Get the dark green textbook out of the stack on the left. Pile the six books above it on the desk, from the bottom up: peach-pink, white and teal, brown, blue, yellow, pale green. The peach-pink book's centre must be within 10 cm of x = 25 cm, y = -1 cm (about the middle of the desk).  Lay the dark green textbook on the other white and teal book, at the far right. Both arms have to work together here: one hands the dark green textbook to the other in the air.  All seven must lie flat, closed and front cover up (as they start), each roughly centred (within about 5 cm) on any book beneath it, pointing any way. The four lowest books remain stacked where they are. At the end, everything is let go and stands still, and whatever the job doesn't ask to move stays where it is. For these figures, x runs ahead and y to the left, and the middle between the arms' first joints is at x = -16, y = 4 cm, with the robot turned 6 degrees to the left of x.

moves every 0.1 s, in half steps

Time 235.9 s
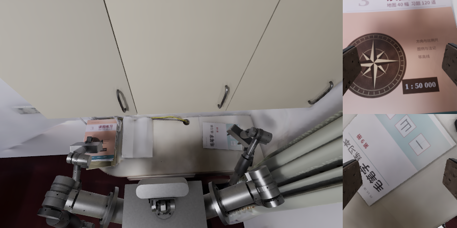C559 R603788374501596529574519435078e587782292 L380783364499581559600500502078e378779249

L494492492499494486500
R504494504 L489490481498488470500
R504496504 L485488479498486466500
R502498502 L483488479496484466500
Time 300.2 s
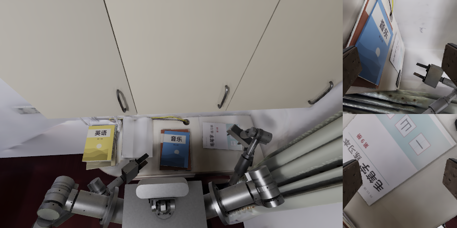C559 R603788374501596529574519435078e587782292 L461782339567522571514402517077e341751229

L417434521519504483500
L419436522519504485500
L451464513511502491500
L488492503
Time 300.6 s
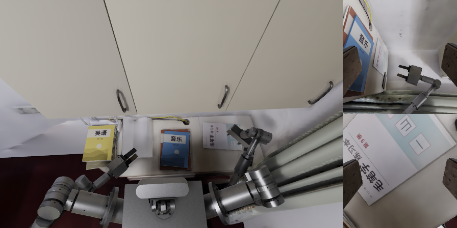C559 R603788374501596529574519435078e587782292 L448771343570508571506400506077e338742221

hold
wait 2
L496500504502500500500e498500502
L483496513506500500500e500500500
L464488528510500501500e504502496
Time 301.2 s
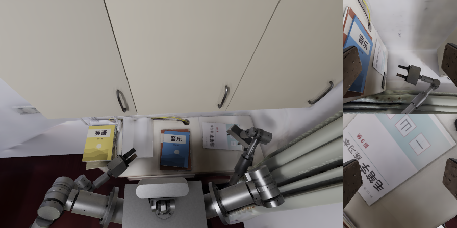C559 R603788374501596529574519435078e587782292 L446771344570506571505400504077e339742221

L448484539514500503500e508506494
L431484544518500505500e512508493
L417486544518502505500e514510493
L404490541516502507500e517512491
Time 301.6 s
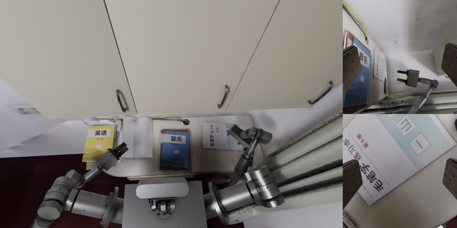C559 R603788374501596529574519435078e587782292 L430768353571500570508401492077e341744220

L392496534513502511500e519512489
L378506525509504515500e523514489
L369512513503504516500e525516489
L358524498495502518500e527516487
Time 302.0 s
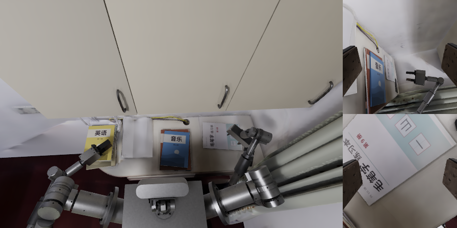C559 R603788374501596529574519435078e587782292 L404770357573505568518402487077e346747217

L351534484489500517500e529516488
L353542470483496515500e529516488
L352546454477494513500e531516488
L359546442473492511500e531516490
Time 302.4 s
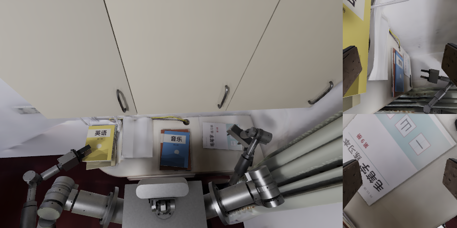C559 R603788374501596529574519435078e587782292 L372779349570523567529404502077e352750215

L372544433472488506500e531514492
L390540428474488503500e529512492
L410532433476488501500e522512495
L427526440478490501500e518510497
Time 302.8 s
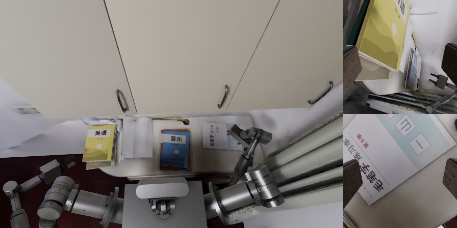C559 R603788374501596529574519435078e587782292 L350787334564538567530407523077e357752213

L451520453484492499500e514506497
L473510474492494500500e508504498
L491504489e504502500
hold
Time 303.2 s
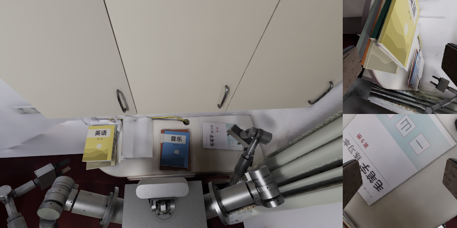C559 R603788374501596529574519435078e587782292 L345789329562541567529409530077e359754213

hold
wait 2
L520550531e509524521
L571640586e531564560
L595650595e538570566
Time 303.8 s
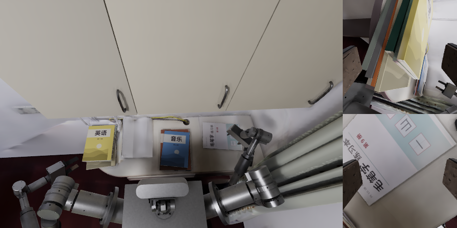C559 R603788374501596529574519435078e587782292 L353807340561542567528409530077e362760218

L555570549e520534535
L513512511
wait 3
L500502502
L500504500
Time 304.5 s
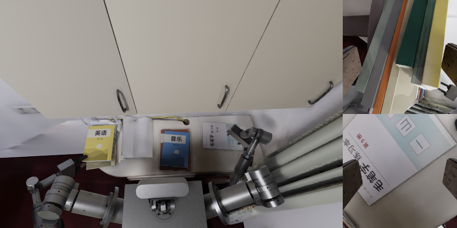C559 R603788374501596529574519435078e587782292 L358813344562541567528409530077e365764222

L500506500
L500506502
L500506500
L502506500
